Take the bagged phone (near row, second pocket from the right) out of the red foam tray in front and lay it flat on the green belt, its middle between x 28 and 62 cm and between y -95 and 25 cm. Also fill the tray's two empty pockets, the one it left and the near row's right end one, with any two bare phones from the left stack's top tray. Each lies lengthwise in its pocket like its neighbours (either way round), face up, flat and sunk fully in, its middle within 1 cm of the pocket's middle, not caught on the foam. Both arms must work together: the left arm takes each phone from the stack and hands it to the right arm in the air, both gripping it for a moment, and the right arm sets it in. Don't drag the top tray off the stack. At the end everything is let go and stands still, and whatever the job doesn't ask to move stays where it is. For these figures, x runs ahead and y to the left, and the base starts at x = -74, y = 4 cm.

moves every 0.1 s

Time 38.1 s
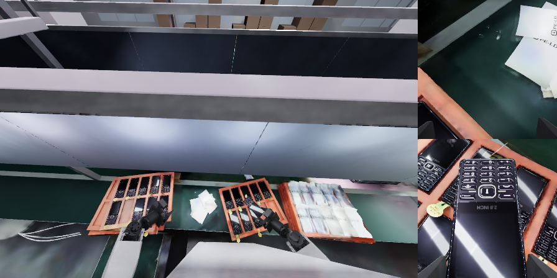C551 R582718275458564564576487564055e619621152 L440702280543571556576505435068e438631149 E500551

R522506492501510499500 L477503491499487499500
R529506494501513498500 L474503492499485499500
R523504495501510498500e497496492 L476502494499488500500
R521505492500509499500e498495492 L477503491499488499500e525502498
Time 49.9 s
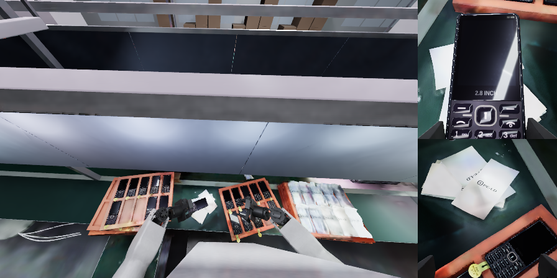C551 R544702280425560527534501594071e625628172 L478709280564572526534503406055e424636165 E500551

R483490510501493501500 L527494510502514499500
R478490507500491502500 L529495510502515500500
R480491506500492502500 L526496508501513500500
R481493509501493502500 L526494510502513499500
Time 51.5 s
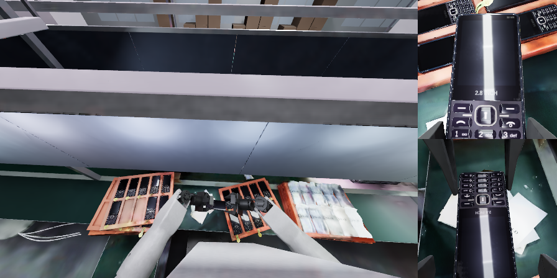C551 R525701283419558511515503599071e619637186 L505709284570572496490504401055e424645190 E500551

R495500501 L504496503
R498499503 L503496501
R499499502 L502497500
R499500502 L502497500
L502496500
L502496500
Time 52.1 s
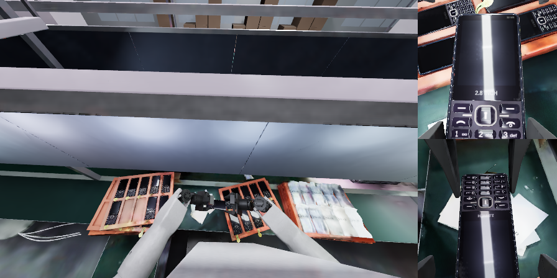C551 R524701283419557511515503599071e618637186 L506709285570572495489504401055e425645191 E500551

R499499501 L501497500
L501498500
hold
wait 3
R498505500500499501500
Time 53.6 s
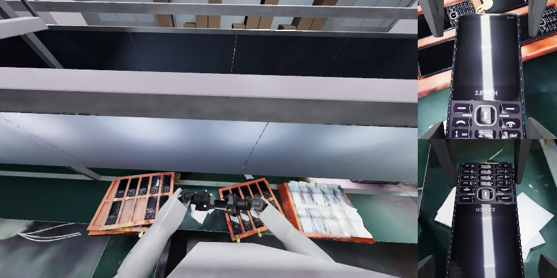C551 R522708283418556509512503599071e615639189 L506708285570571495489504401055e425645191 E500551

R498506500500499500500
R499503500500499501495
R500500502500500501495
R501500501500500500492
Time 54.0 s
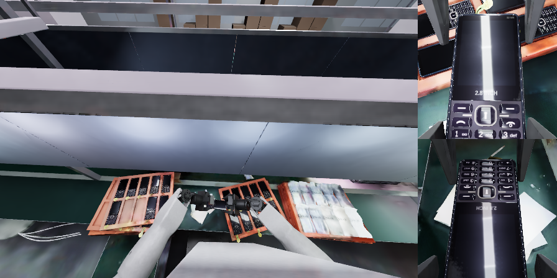C551 R522709283417556508512503599065e615640189 L506708285570571495489504401055e425645191 E500551

R500500500500500500492
R500500500500500500492
R501499501500500500492
R501500501500500500492
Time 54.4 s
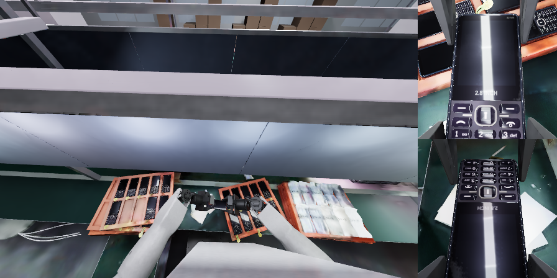C551 R522709283417556508511503599055e615640189 L506708285570571495489504401055e425645191 E500551

R500500500500500500492
R500500500500500500495
R500500500500500500495
R500500500500500500506
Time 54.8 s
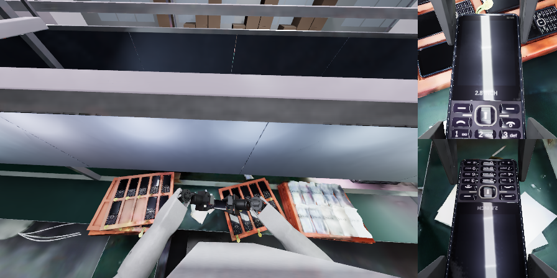C551 R522709283417556508511503599055e615640189 L506708285570571495489504401055e425645191 E500551

hold
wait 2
L500500500500500500515
L500500500500500500515
L500500500500500501510
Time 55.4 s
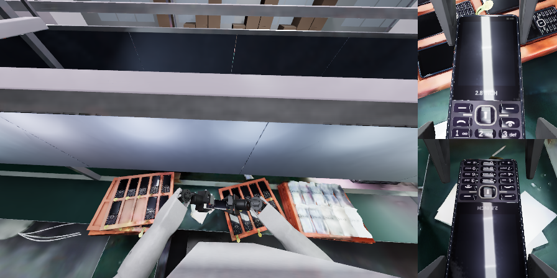C551 R522710283417556508511503599055e615640189 L506708285570571495489504401068e425645191 E500551

hold
hold
hold
R515500499500502500500 L496498500
R530501499500503500500 L493494500
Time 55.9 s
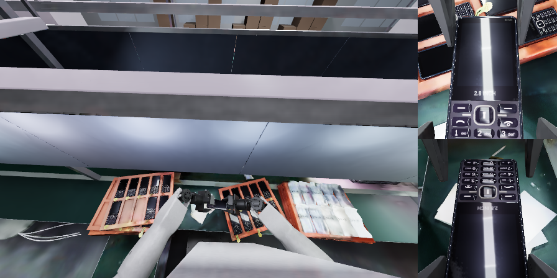C551 R524709283417555509512503599055e616639188 L506707285570571495488505401068e424645191 E500551

R540502497500504499500 L491491501
R542508492500509497500 L488491502
R538510488500514498500 L488491500
R525508484499511500500 L491494498
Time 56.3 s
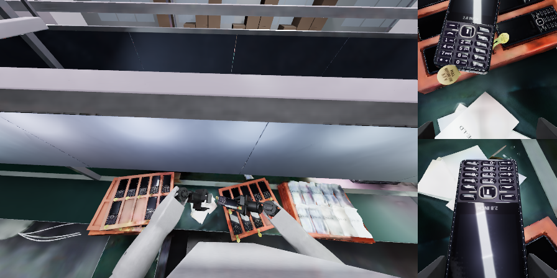C551 R541711284422558522527500596055e621634181 L502703286570571495488505401068e421644191 E500551

R525509482498511499500 L489493497
R528509484499515499500 L487492496
R522505492500512499500 L489495497
R522508486499511498500 L489497496
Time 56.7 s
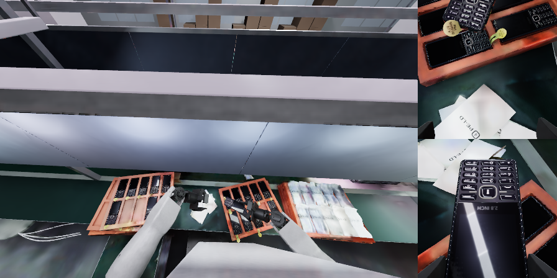C551 R551714279428560535543499590055e622629170 L498700286570571496488506401068e418643189 E500551

R526508486499514498500 L488494495
R520505491500511499500 L491495495
R521509485498511499500 L488496496
R526509488499515499500 L487495495
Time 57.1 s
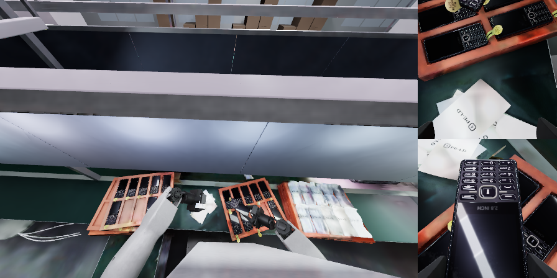C551 R560716277436561547558498582055e621626162 L495698284570571495488505401068e416641188 E500551

R520505492500512500500 L490496496
R520509486499511499500 L488498494
R526508488500514499500 L487495494
R520504492501511499500 L490496494
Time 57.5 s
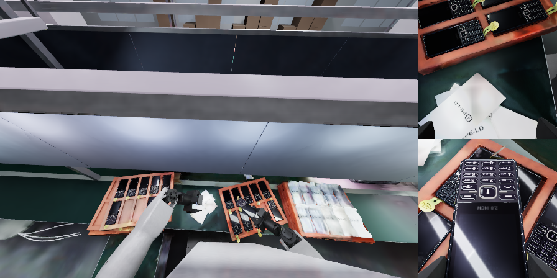C551 R571719274448562558572496569055e618624155 L490697283570571496489505401068e413639186 E500551

R521507487500511499500 L488498495
R527509488500515499500 L487496494
R521506492500512499500 L491496495
R521508488499512499500e494494487 L488497494
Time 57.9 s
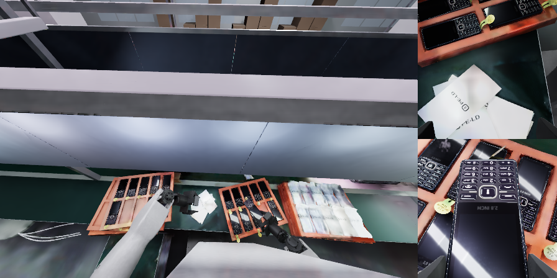C551 R580721271460563566582493556055e614622148 L486695281570572496489505401068e410637184 E500551

R528509489500515499500e491494486 L487495494
R522506491500511499500 L490496494
R522507490500512499500 L488498494
R529509489500515498500 L488496494
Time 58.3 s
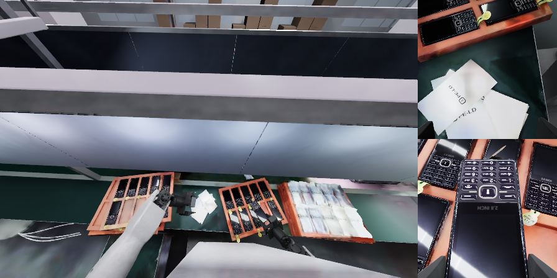C551 R589723269473563573591491541055e611621145 L482693280570571496489505401068e407635182 E500551

R522507492500512499500 L491496495
R517511491500509500500 L490498495
R518513493500508499500 L491497496
R519513495501509499500 L491496495e489492497
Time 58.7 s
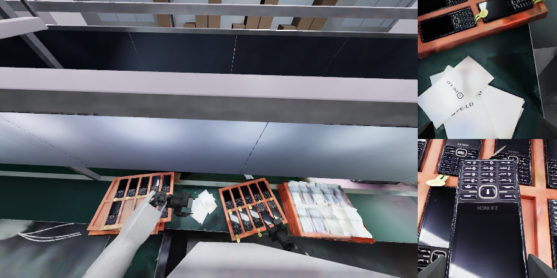C551 R597728265484564575595490529055e606621142 L479692278570571495489505401068e405633180 E500551

R513509498501506500500 L492498496e490493498
R508508501501503500500 L492498497
R506508503 L494498498
R505509503 L495498497
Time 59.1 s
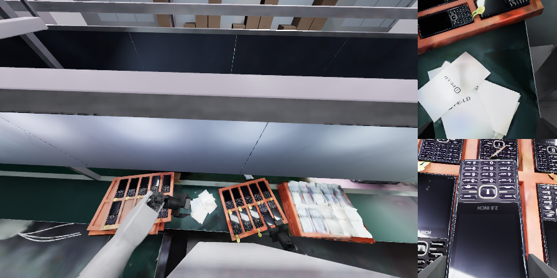C551 R601732265487564576596489525055e604623143 L476691277570572495488504401068e402631180 E500551

R503508502 L496499497
R503507501 L495499498
R503506501 L496499499
R503506501 L496498499
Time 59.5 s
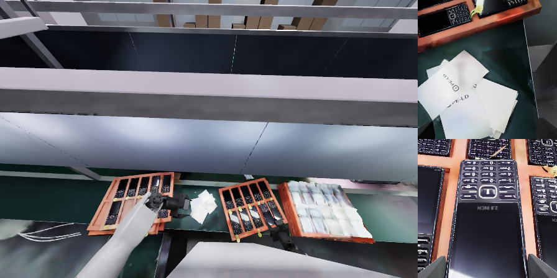C551 R603735265489564576596488524055e604624145 L475691277570572495488504401068e401630179 E500551

R502506502 L497498499
R501503501 L498499499
R499501501
hold
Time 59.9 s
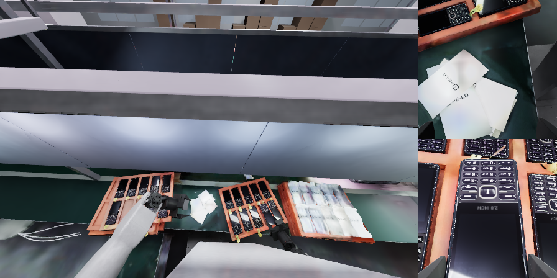C551 R604736265489564576596488524055e604625146 L474691276570572495488504401068e401630179 E500551

hold
hold
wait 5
R500504500
R501509500
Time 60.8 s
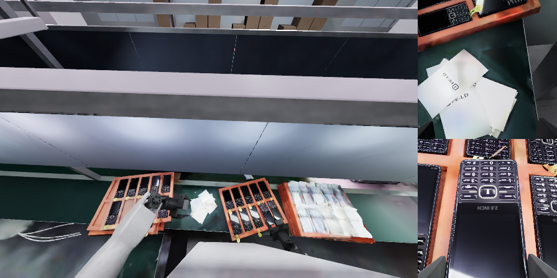C551 R604737265488563577596489524055e604626146 L474691276570572495488504401068e401630179 E500551

R501510500499500500500
R501509500
R499508500
R496507501500500501500
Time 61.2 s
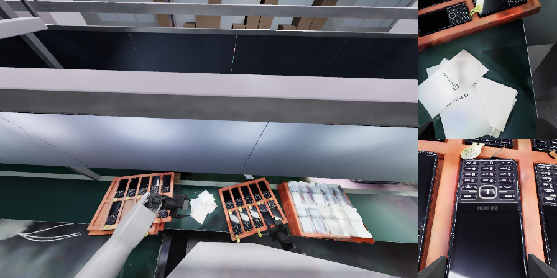C551 R604741265488564576597489524055e603627148 L474691276570572495488505401068e401630179 E500551

R495505502500500503500
R495504503500500503500
R495503506501500503500
R496503508501500504500
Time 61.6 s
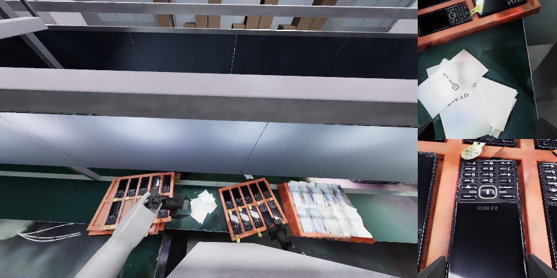C551 R603742266487563577597492523055e602629150 L474691276570572495488505401068e401630179 E500551

R496502506500499503514
R497501503499499501509
R497500502
hold
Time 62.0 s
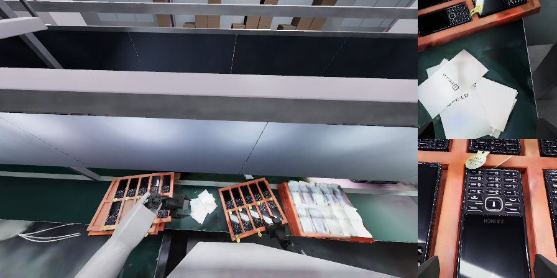C551 R602742268485562577597495524065e602630151 L474691276570572495489505401068e401630179 E500551

R502501498
R502502497
R499489495
R497476493
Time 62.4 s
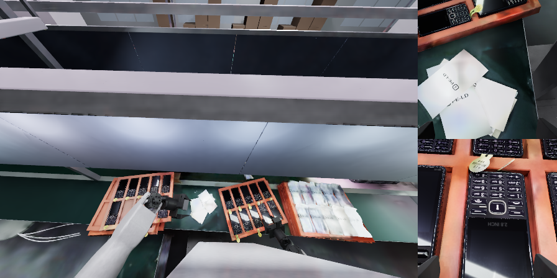C551 R600739269484562577597495524064e602628150 L474691276570572495489505401068e401630179 E500551

R494468489
R499470486
R500482490
R500494495
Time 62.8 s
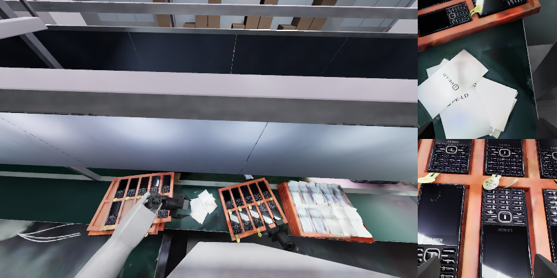C551 R598730265484562576597495525064e604622142 L474691276570572495489505401068e401630179 E500551

hold
R502500501
hold
hold
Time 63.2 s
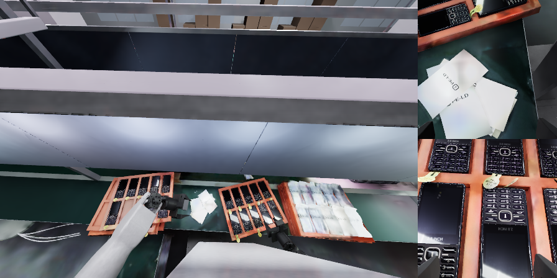C551 R598730265484562576597495525064e604622142 L474691276570572495489505401068e401630179 E500551

hold
hold
hold
hold
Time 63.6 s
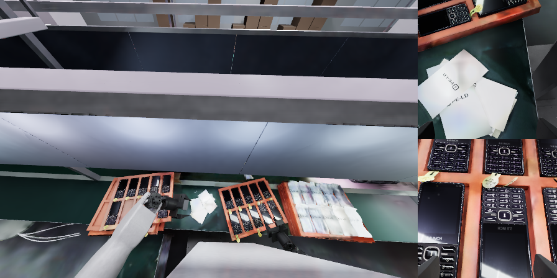C551 R599730264484562576597495525064e604622142 L474691276570572495489505401068e401630179 E500551

hold
hold
hold
hold
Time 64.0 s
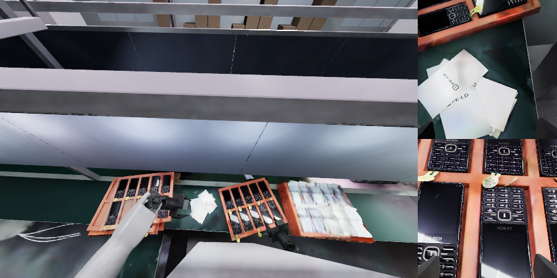C551 R599730264484563576597495525064e604622142 L474691276570572495489505401068e401630179 E500551

hold
hold
hold
hold
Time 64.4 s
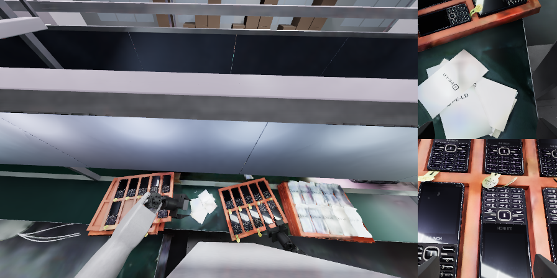C551 R599730265484563576597495525064e604622142 L474691276570572495489505401068e401630179 E500551

done
